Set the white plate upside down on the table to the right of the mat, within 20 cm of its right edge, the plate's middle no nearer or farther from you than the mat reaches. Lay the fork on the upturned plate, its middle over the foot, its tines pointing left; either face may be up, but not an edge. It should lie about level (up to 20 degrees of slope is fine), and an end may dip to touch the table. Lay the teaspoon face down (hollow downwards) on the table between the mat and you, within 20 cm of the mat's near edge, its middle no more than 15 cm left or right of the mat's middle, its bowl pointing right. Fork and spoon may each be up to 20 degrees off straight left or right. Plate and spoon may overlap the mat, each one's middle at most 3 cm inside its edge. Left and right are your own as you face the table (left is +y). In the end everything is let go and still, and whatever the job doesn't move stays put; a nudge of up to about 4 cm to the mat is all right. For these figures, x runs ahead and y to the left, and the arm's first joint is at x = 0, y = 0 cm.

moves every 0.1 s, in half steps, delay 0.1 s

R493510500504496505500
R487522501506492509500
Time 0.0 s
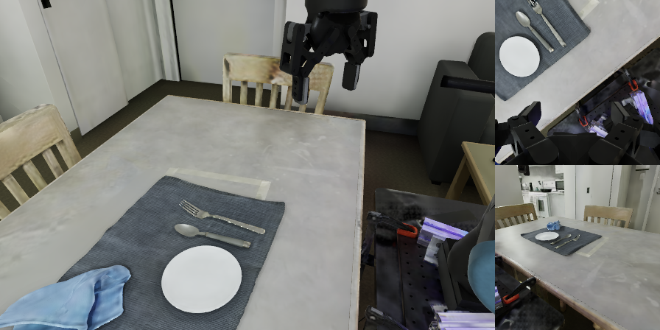C534 R527548361503600498585499552085

R470550503514480518481
R456576503521470527481
R439610504529460537465
R427634507535452546465
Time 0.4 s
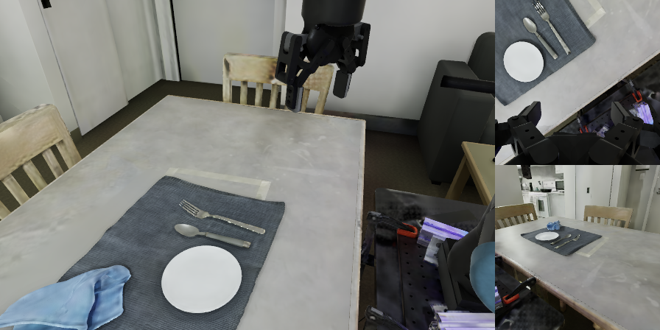C534 R524553362496600504582501558081

R421652505537448549460
R420662504538446552469
R423668502539448550472
R426672501537448549480
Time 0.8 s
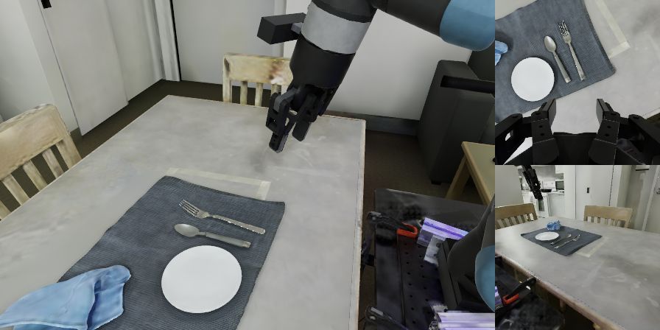C534 R514570363474595516567506574046

R430674499537450547487
R436670497535452546494
R452636494527462536500
R455640493526464533500
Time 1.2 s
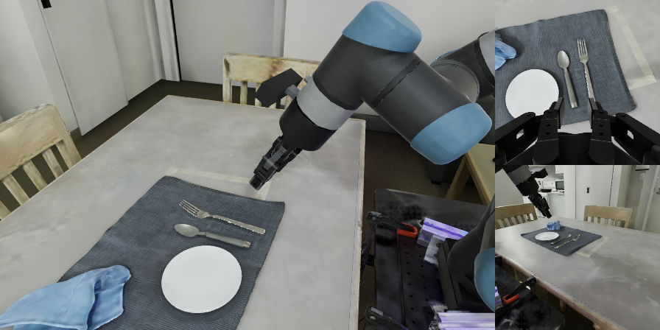C534 R505589365453586522551506586030

R458646492526464533500
R464640494522470528500
R468634494520472524500
R481614493514480518500
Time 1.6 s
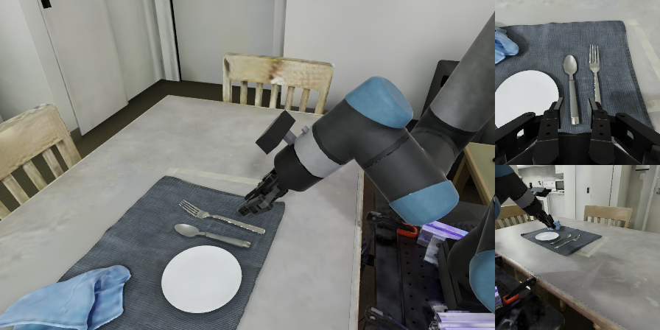C534 R499604365440577523538503592030

R491590492510486514500
R498560492505492508500
R501536494502496504500
R503520495
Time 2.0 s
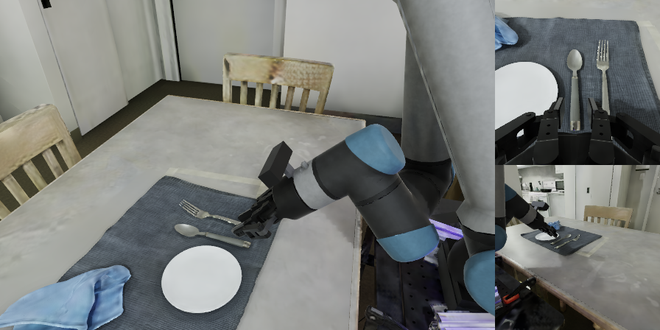C534 R496615365433571522532500595030

R502510497
R502506497
R502504497
R501502498
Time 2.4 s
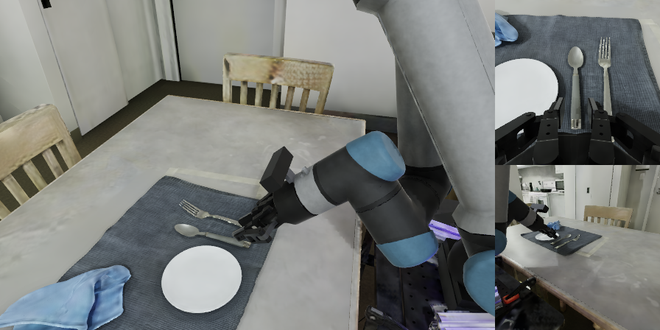C534 R497617364433570522531500595030

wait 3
R501506498
R501512498
R500526500
R500536500500498500500
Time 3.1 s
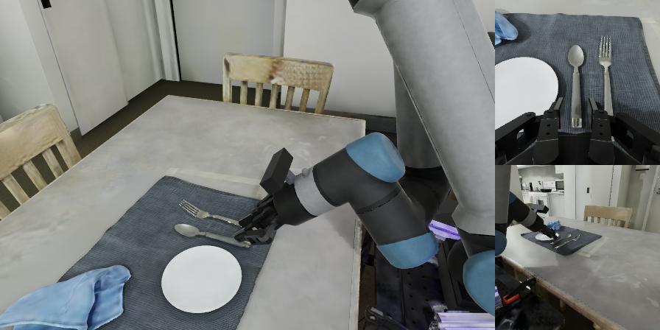C534 R497618364433571522531500595030

R500540500
R497540501
R499532502
R499522502
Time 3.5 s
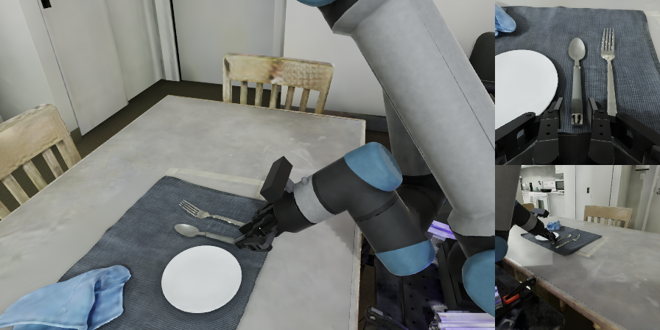C534 R497622364433571521530500595030

R499514502
R499508502
R499504502500500500470
R498502503500500500470
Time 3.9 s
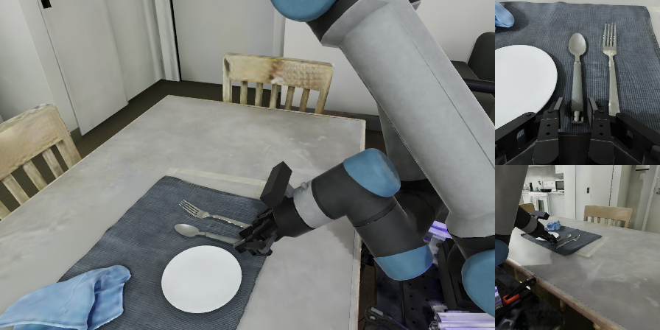C534 R497624364433571521530500595030

R498500503500500500470
hold
R499500502502500501479
R499500502500500500487
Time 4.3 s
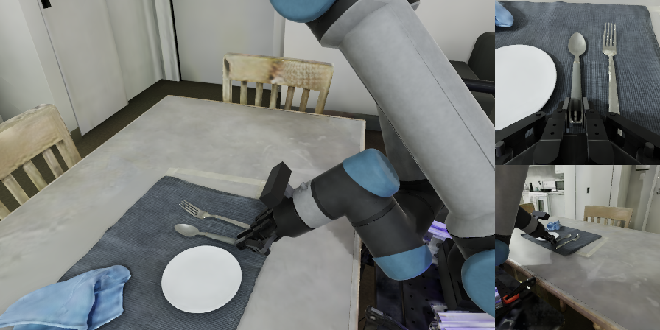C534 R497625364433571521530500595013

R500486500500500500487
R500474500500500500487
R500444500
R501420498
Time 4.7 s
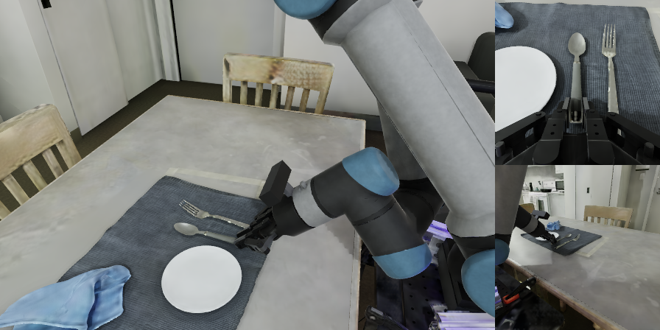C534 R496623364433571521530500595013

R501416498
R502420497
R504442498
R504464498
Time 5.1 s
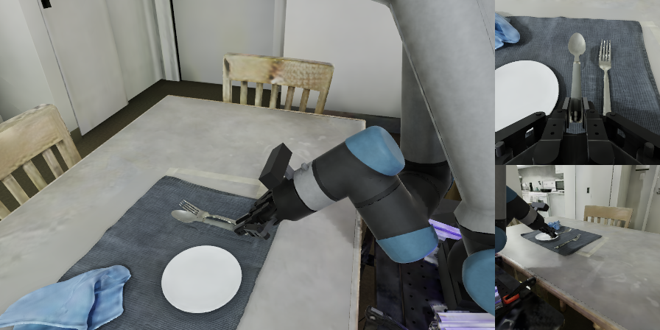C534 R496614364433571521530500595012

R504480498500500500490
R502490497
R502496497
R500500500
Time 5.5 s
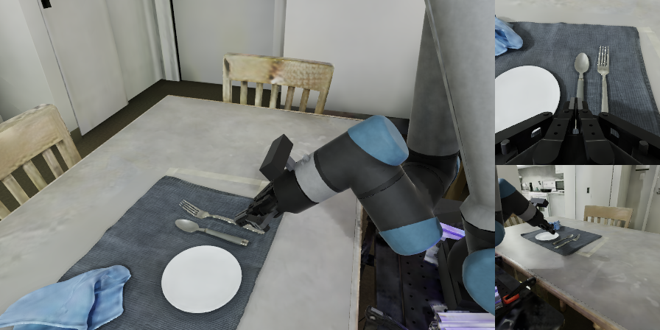C534 R496611364433571521530500595001

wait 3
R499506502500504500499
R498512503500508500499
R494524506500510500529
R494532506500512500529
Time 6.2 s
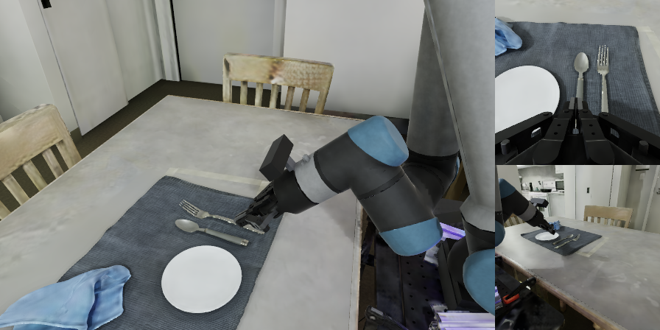C534 R496611364433571522531500595001

R494534506500512500529
R495534504500510500529
R496526502500506500520
R496518502500504500505
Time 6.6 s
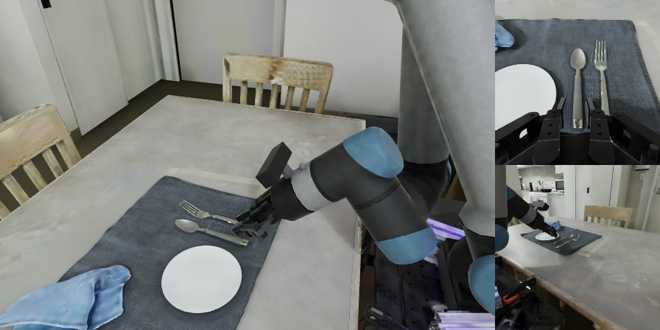C534 R496615365434571525536500593027

R499510502
R499506502
hold
hold
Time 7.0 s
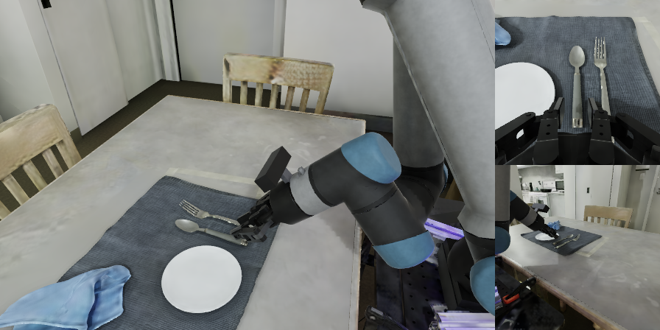C534 R496617365434571526537500593030

hold
hold
hold
hold
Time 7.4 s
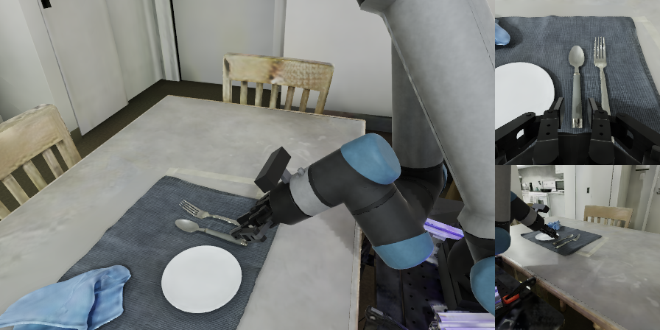C534 R496617365434571526537500593030

hold
R500504500
R500512500
R500524500
R500536500
R500540500
R500540500500498500500
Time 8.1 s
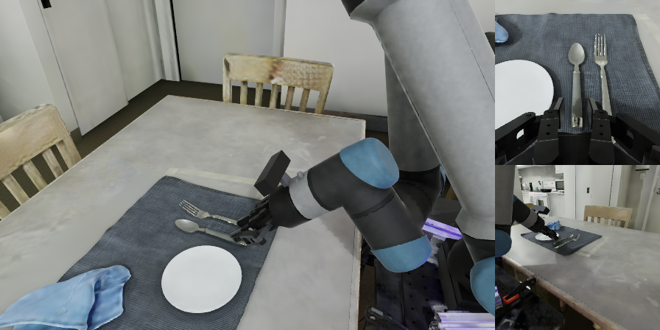C534 R496619365434571526537500593030

R500532500
R500524500
R500516500
R500510500
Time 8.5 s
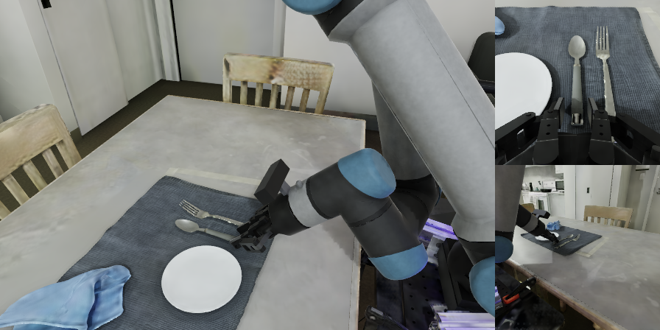C534 R495623365434571526536500593030

R502506501500500500470
R502502501500500500470
R502500501500500500470
hold
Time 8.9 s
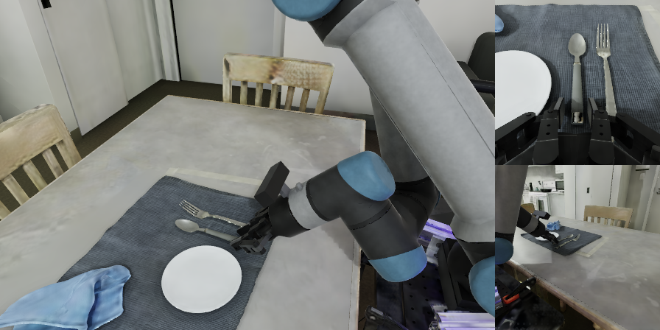C534 R496624365434571525536500593025

R500500500500500500479
R500500500500500500487
R500486500500500500487
R500474500500500500487
R500446500
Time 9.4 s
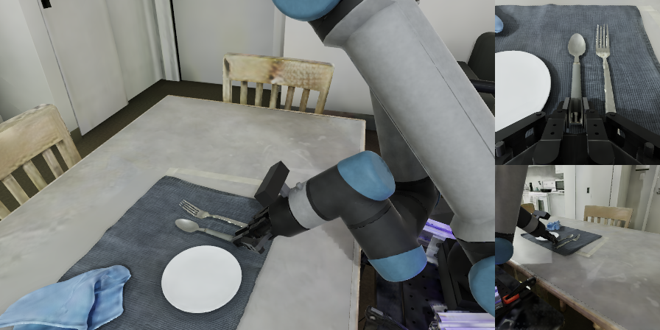C534 R496624365434571526536500593013

R500420500
R501416498
R501420498
R501442498
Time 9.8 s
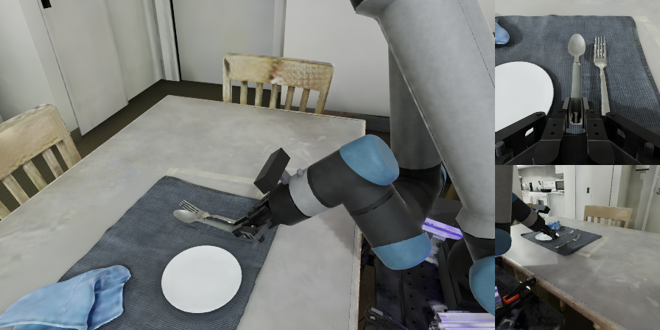C534 R495617366434571526536500593013

R501462498
R501480498
R501490498
R501494498
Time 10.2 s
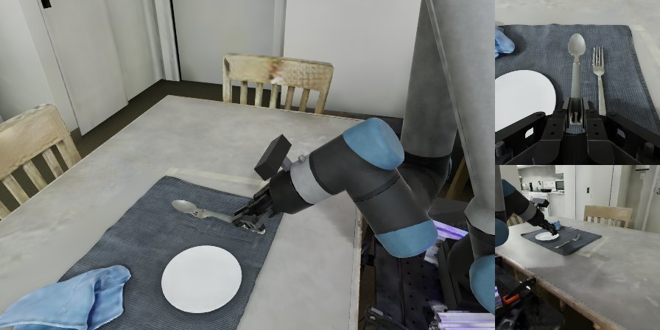C534 R495611366434571526536500593013

hold
hold
hold
hold
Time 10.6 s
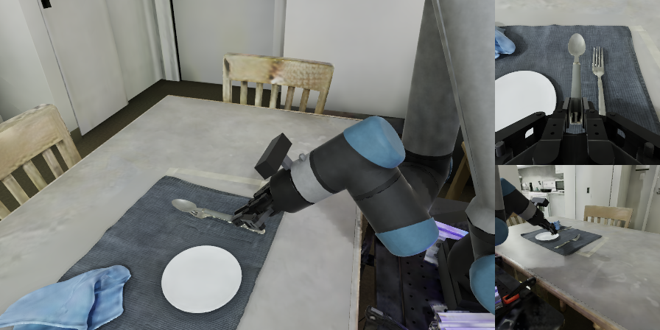C534 R495611366434571526536500593013

hold
hold
R504496500504496493490
R507490500507492485490
R516476501517484466490
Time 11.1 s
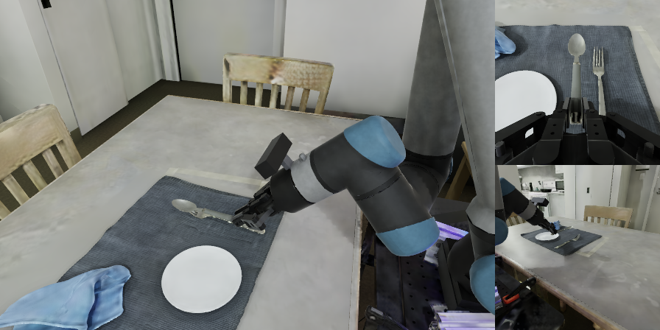C534 R496610365435571525536500593013

R524462503525478449490
R535446505536468428490
R542430508542460413490
R550418507548456400490
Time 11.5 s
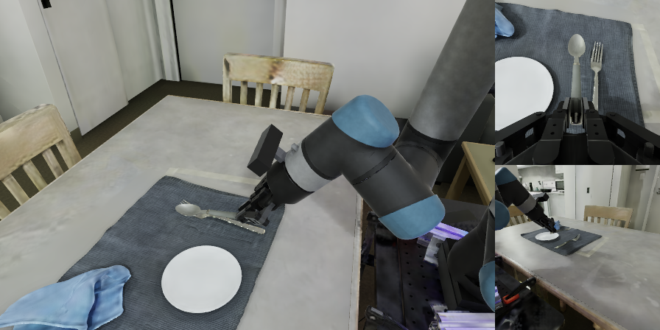C534 R498607366447580527527485595013

R554410508552452394490
R557402507555450390490
R557398507556448389490
R554398508556448389490
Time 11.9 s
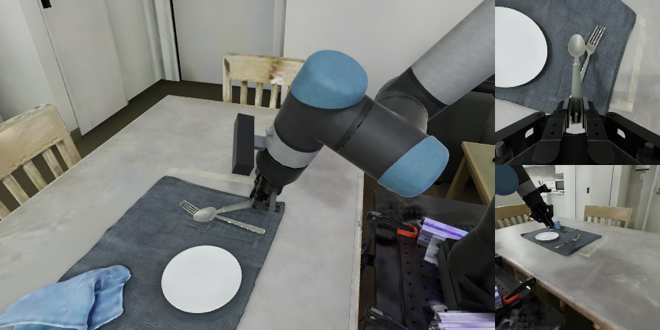C534 R504599367478590538497461592013

R553400510554448387490
R550412510554448387490
R547422511554448387490
R545442511554448387490
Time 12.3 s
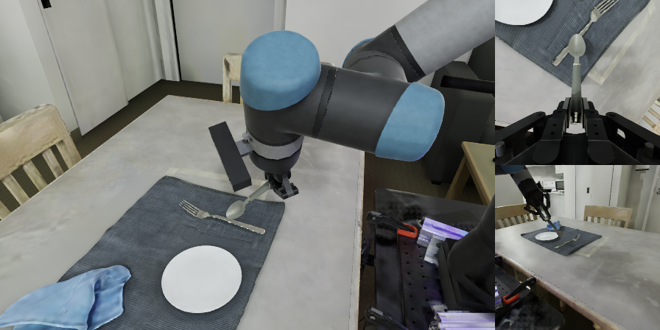C534 R512588367509582556458452577013

R543460510556448389490
R541490509556450389490
R540514508555450390490
R532542499549454399490
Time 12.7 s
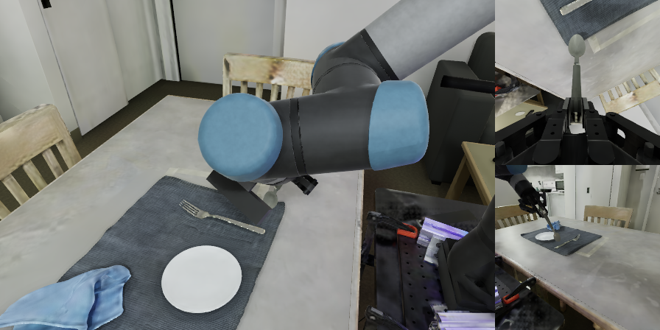C534 R518583369529558576424466555013

R522564488544458407490
R509576468534466427490
R499582450525474445490
R488572433514482466490
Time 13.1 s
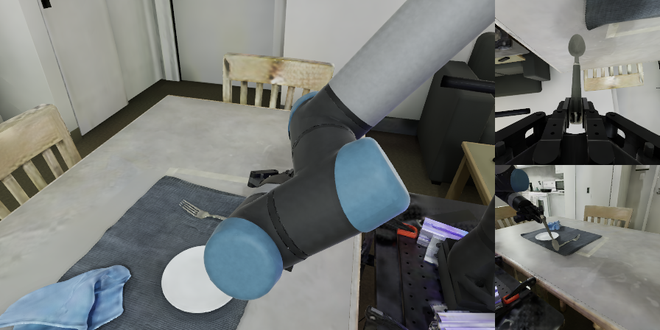C534 R522590367532530590407491536013

R479562421506490483490
R473556415497494493490
R471552411491498499490
R471556411483500504490
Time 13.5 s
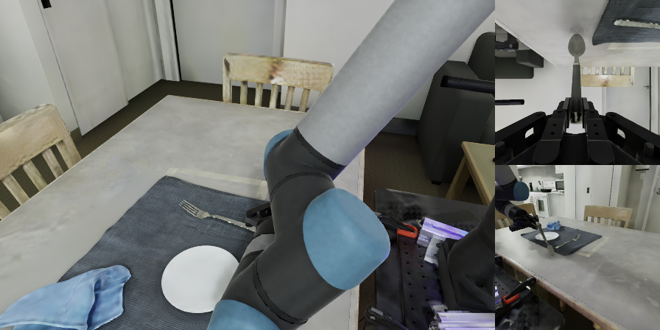C534 R520597359529523593405499530013

R472560409478500505490
R471572411474500507490
R471580414470500510490
R473588422468500510490
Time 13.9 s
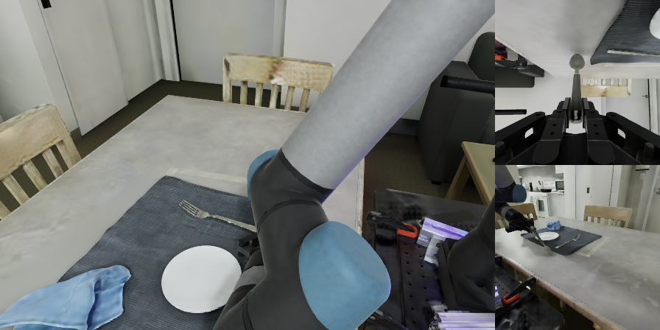C534 R517604348528531591405500530014

R475592430468500510490
R478588441470500510490
R480584452473500509490
R487572464477500507490
